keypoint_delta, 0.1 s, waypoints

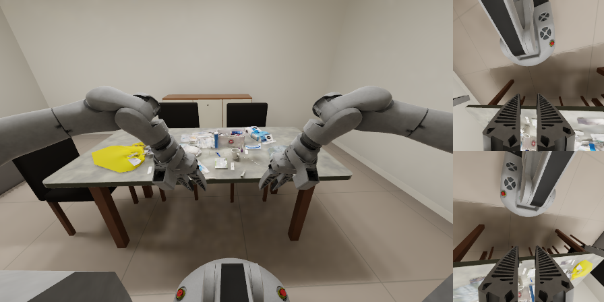R 153 400 487, -29 90 34, -95 -22 -23, 44. L -105 402 486, 29 90 33, -95 22 22, 44. Base. Camera 574, 0 46 89, 100 0 0

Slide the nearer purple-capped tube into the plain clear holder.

R496496501504496511499503491 L504494500497496513501504493
